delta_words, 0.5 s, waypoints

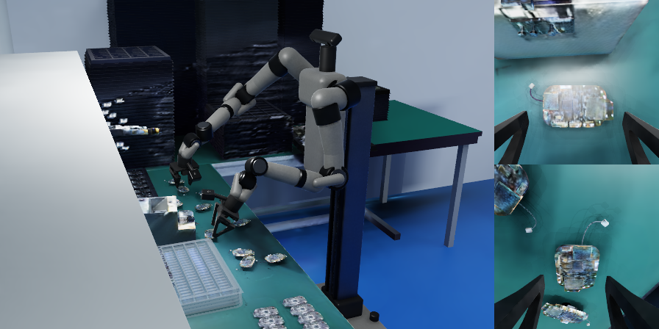R -256 789 1934, -11 98 18, -84 0 -54, 53. L -106 795 1554, -56 82 -5, -10 0 100, 82. Camera 829, 0 34 94, 100 0 0

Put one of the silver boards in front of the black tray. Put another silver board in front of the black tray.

R left 1 down 20 away 3 tipaway 0 open 1 L left 13 down 15 near 2 tipaway 0 open 1
